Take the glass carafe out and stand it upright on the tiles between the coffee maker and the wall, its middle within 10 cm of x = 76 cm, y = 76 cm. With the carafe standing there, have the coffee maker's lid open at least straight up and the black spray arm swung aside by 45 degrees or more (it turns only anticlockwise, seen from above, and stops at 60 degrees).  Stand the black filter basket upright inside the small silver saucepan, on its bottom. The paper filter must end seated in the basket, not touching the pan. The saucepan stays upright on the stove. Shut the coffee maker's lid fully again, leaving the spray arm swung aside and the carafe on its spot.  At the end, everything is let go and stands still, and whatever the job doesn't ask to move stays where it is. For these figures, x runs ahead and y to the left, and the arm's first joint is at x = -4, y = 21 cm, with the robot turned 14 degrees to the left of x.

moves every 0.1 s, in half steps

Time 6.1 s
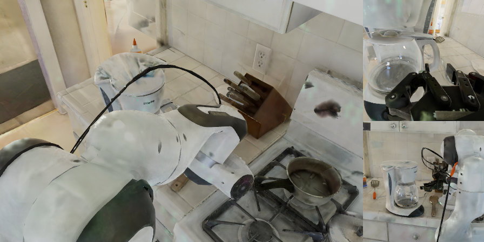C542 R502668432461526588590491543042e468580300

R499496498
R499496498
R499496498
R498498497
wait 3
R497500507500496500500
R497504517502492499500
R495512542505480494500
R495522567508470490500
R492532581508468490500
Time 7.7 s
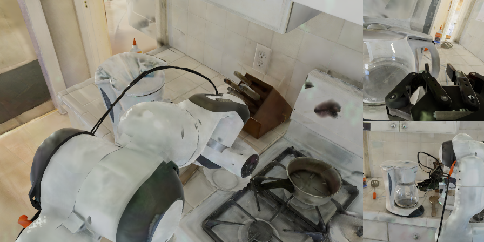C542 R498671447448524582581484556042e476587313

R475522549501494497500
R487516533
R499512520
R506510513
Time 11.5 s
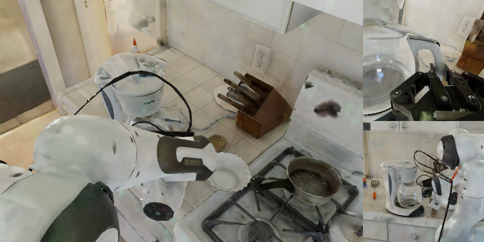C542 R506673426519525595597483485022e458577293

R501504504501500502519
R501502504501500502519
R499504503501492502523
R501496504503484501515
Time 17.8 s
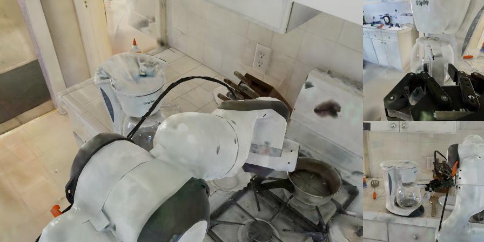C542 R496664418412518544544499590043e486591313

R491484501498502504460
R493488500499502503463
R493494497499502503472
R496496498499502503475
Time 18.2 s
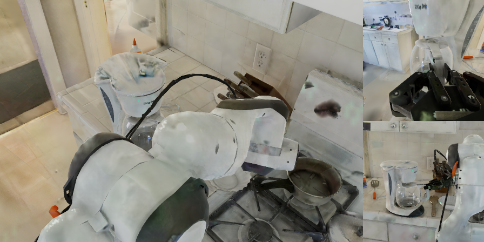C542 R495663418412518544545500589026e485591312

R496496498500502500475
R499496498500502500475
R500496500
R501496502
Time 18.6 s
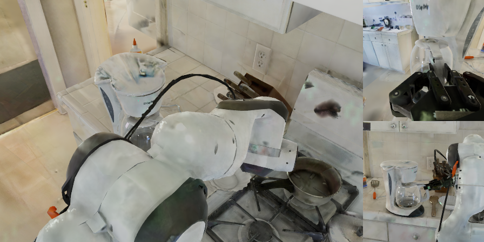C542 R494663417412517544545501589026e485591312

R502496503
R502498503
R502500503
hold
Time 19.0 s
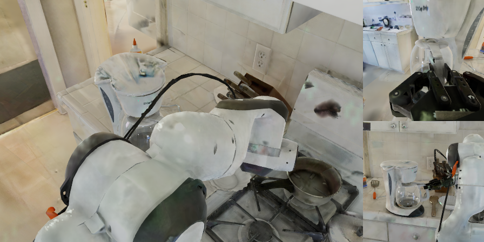C542 R494662418412517545545500589026e485590311

hold
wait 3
R508496494502502503490
R515490490503506505490
R523488480505520507490
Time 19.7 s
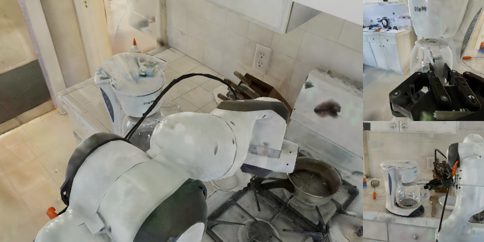C542 R495662418413516547547501588026e484590311

R529484471505532507490
R527488462505546504490
R523490455504556499490
R518492449503562498490
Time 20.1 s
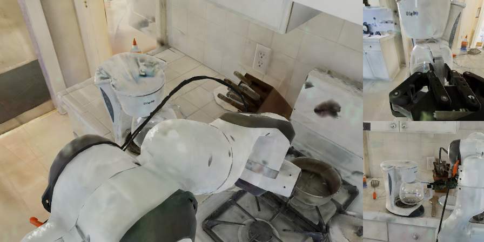C542 R501661416426513566566503575026e480585303

R514492447502566496490
R512490446504566495490
R512488446503566493490
R509488474503562493490
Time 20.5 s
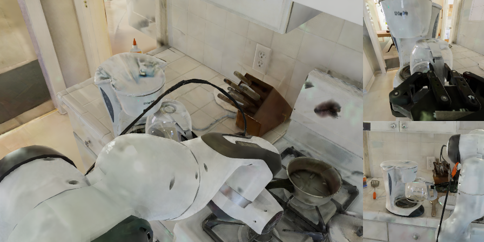C542 R506662410453513587588504547026e467578292

R508486504503556493490
R506484554503546493490
R509484591503538493490
R514486619503532491490
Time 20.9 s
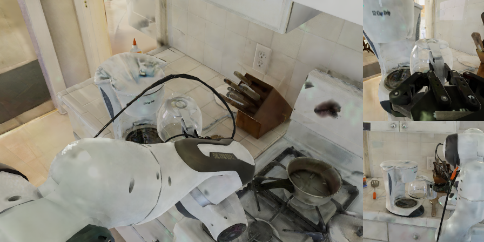C542 R507662416479514597598504521026e459576287

R521488633503530491490
R526500644503524491490
R529512652503518491490
R528528658503510491490
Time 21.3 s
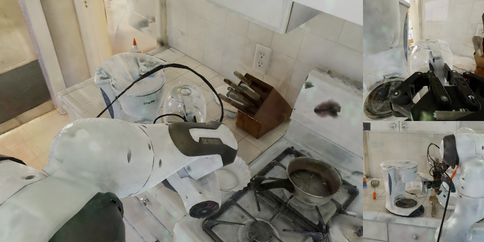C542 R508662431493514599600504506026e461577294

R527540661503506491490
R525546660503502491490
R520546661503500491490
R514536652503500491490
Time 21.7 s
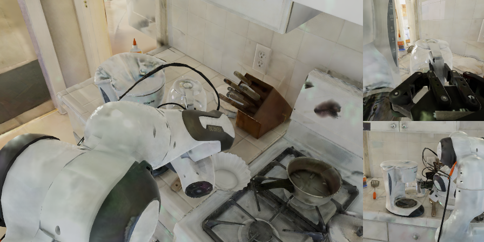C542 R509669449496514599600505504026e469583308

R511526643503498491490
R505516635504496488490
R501508630504496488490
R498506628504496488490
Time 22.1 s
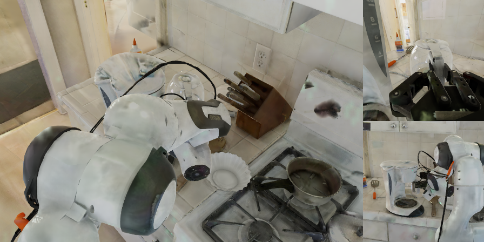C542 R508672463495515599600505504026e473590319

R495506627505496489490
R495508617505496489490
R498512608503496491490
R505518581503498491490
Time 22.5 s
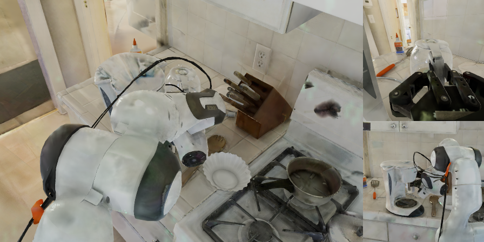C542 R505673476494514599600505506026e475596326

R510522561503498491490
R510516544503498491490
R511508534503498491490
R510500529504498488490
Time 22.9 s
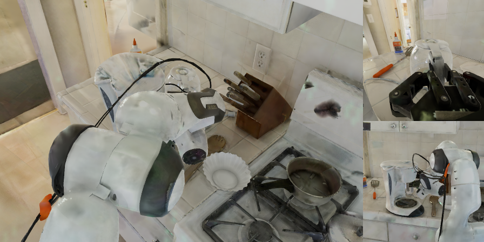C542 R505676479494514599600505506026e476599329

R508500526504498488490
R507500524502498489490
R507500524502498489490
R506500523503498491490
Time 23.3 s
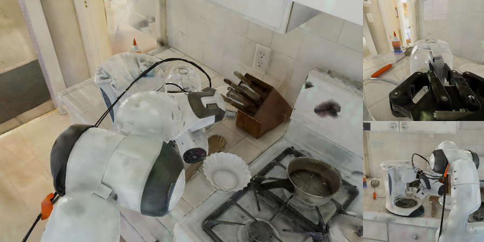C542 R506676480494514599600503506026e476600330

R502500518503498493490
R501500512
R501500504
hold
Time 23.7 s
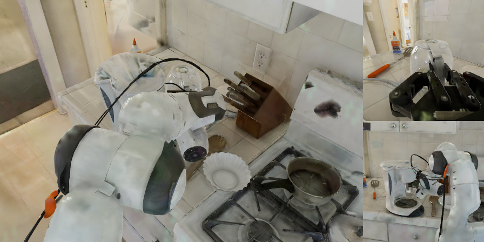C542 R506676483494513599600500506026e476601332

R501498497
R499498496
R498498497
R498498497
R497498495
R498498497
R498498497
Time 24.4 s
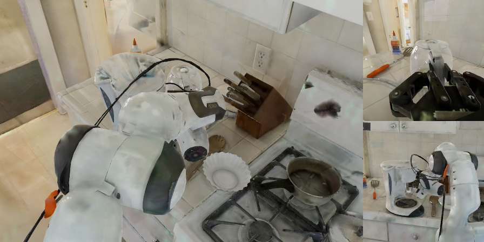C542 R507676483494513599600500506026e476601332

R498498497
R498498497500500500523
R498498497500500500523
R498498497500500500523
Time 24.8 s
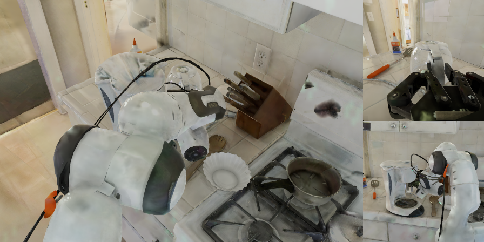C542 R507675483494513599600499506038e476601332

R498504494498500501515
R499512481498500501506
R501518466
R503514433
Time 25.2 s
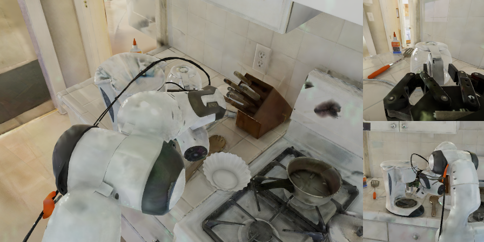C542 R507675481494513599600500507049e476600330

R504506403
R507494372498494501460
R504482350497492499460
R500468326496484501460
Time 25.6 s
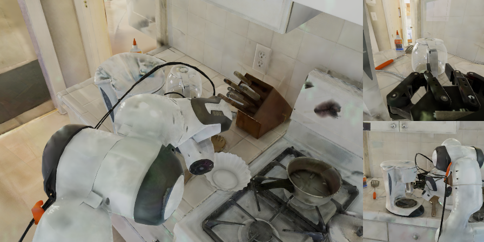C542 R509674467491514599600499509031e475593322

R496456309494480502464
R482436304491474501474
R472420303490470500484
R459402312487466499494
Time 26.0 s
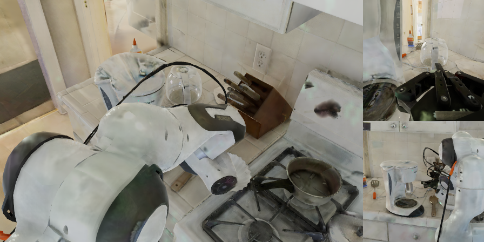C542 R509666442478518596597499523000e469582305

R450392321486462497500
R439394340479466495500
R435400358473472492500
R414412392458484485500
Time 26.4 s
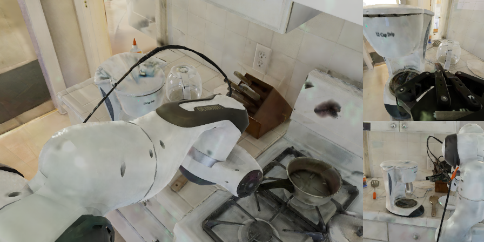C542 R502650421461529588592500540000e457576285

R398420417446494478500
R397434442445502472500
R404444459446508471500
R431456477461508475500
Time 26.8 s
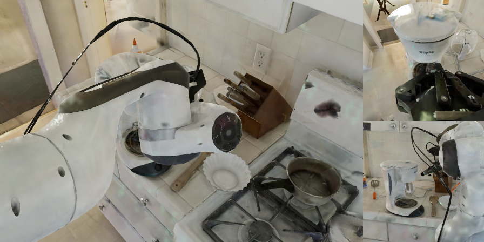C542 R486638412462556574590503544000e442576270

R458468492473508482500
R485474510487508487500
R500476524493506493500
R505470535498506494500
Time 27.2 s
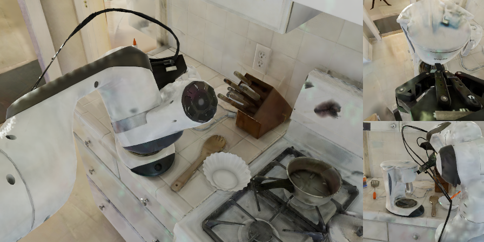C542 R479634410466564570591502542000e436577265

R505464543499504496500
R503462547501504494500
R502460549
R501460555505502497500
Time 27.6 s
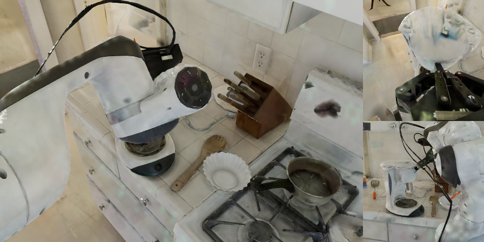C542 R477629413467564570591502541000e436577266

R499458559510502500500
R494442569521502505500
R486426579531502510500
R477400591541502513500
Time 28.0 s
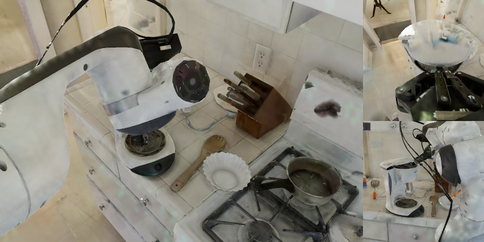C542 R475622418466557575591502540000e437577267

R471382600545500516500
R466370610543500514500
R463362622542500512500
R457370639536502510500
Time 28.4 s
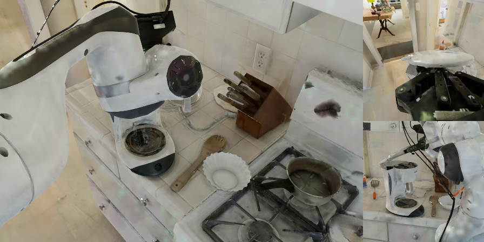C542 R469604430462538584591502541000e440576270

R450378650532502507500
R445400664523500506500
R440416672518500505500
R446440670512502507500
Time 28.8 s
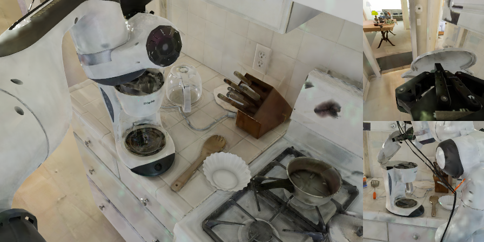C542 R459590447461529587591499541000e446575280

R450458665508502504500
R462474647505502504500
R470482630505502504500
R480488608505504504500
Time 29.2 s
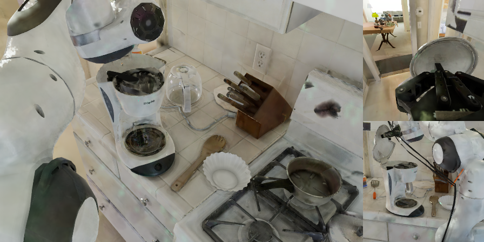C542 R450587464460528587591500542000e452577294

R487490591505504504500
R496490568505504504500
R504488548505504504500
R513490530503502498500
